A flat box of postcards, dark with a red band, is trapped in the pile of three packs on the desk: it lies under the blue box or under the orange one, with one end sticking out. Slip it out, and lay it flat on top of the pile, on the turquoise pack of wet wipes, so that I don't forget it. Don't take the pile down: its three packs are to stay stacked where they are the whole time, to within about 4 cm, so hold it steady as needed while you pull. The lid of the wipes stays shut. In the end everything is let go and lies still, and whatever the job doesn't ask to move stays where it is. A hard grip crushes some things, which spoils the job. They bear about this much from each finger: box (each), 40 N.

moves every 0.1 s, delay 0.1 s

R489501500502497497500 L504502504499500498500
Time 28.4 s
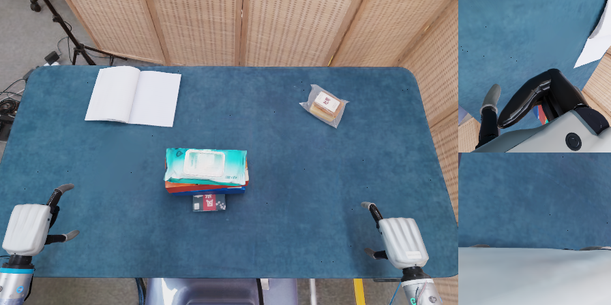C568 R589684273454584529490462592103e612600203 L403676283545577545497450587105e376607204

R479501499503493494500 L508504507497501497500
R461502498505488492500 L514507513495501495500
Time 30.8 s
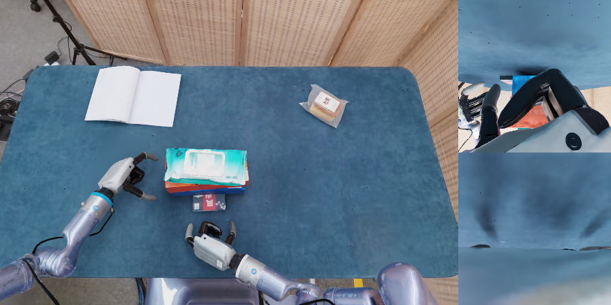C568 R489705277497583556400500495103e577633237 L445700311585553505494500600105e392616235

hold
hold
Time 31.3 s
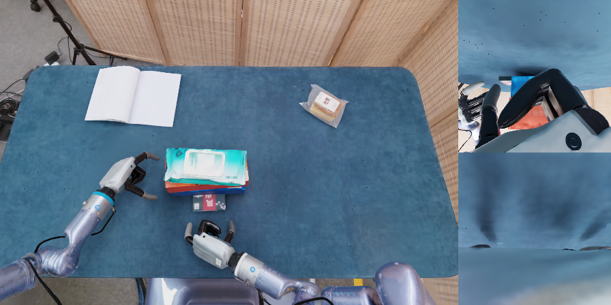C568 R488706279497583555400499495103e576633238 L447700311584553505495500600105e393616236

R496504521 L524502501
R498501513 L515501500
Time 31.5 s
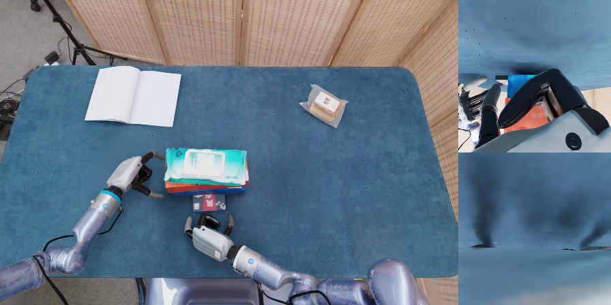C568 R487708283497583555400500495103e573633240 L451701312584553504495500600105e395617237

R498500511 L512499500
R498500512 L510499501
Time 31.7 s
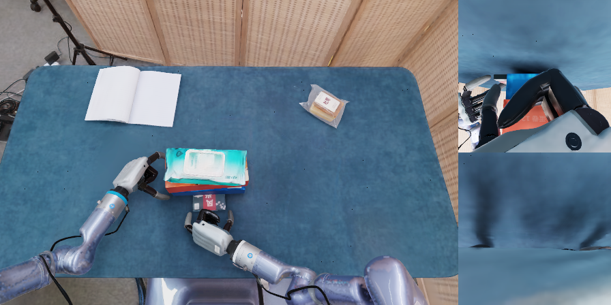C568 R487708286497583555400500495103e572633241 L454701312585553504495500600105e396618238

R499499514 L513498501
R499499510 L509499501
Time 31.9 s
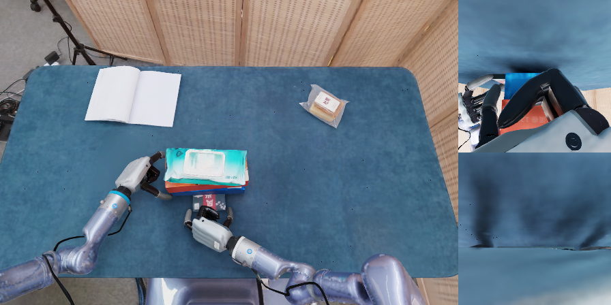C568 R487708288497583555400499495103e571632242 L456701312585553504495500600105e397619238

R499499508 L506499501
R499500508 L505499500
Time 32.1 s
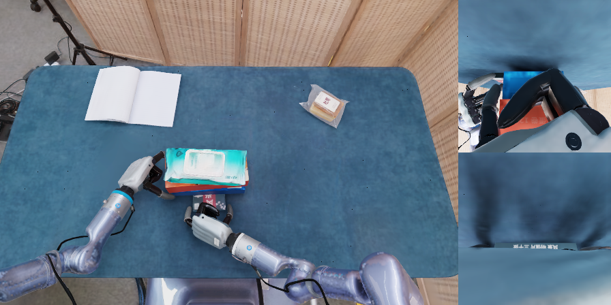C568 R487708290497583555400500495103e570632242 L458701312585553504495500600105e397619238

R500500508 L505499500
R500500507 L506499500
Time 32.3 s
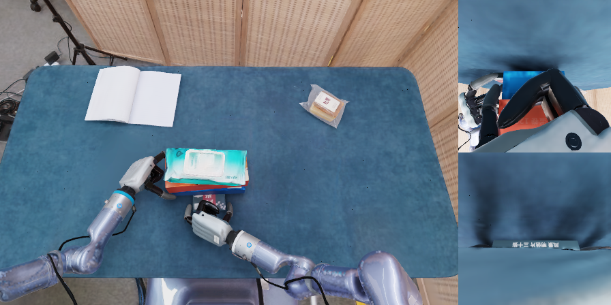C568 R487708292497583555400500495103e569632243 L459701312585553504495500600105e398619239

R499499507 L506499501
R499499506 L504499501
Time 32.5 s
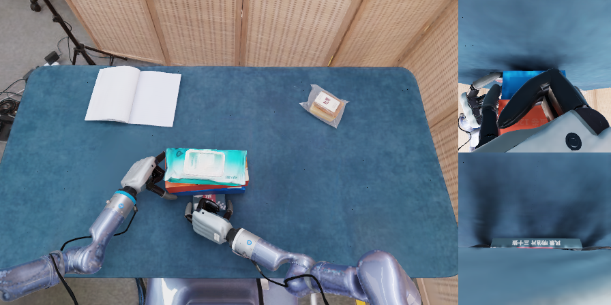C568 R487708293497583555400500495103e569631243 L460701312585553504495501600105e398619239

R499499503500500500477 L502498501500501499470
R499499501500500500477 L501499501500501499470
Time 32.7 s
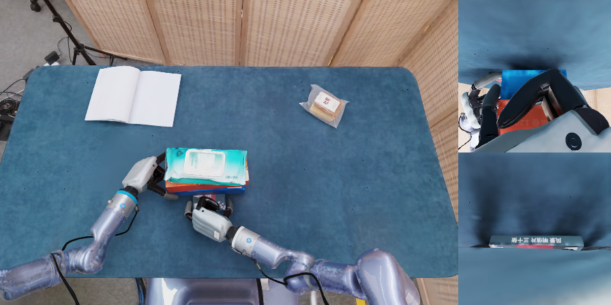C568 R487708294497583556400500495099e568631244 L461701312585552504495501600099e398620239

R499500500500500500490 L500500501501500501486
R500500500500500500490 L499499501501500501490
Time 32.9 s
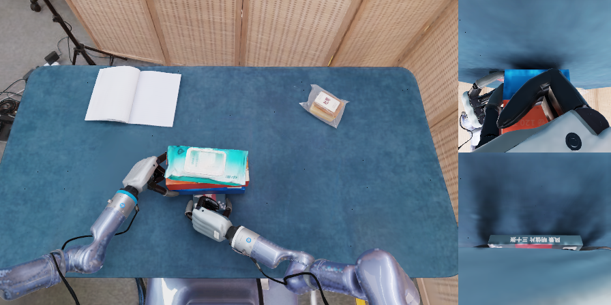C568 R487708294497583556400500495095e568631244 L461701312585552503496501600090e398620239

R500500500500500500490 L499499501500500500490
L499499501500500500490
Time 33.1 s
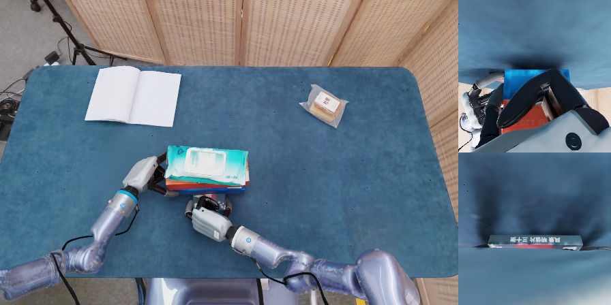C568 R487708294497583556400500495095e568631244 L461701312585552503496501600090e398620239

hold
hold
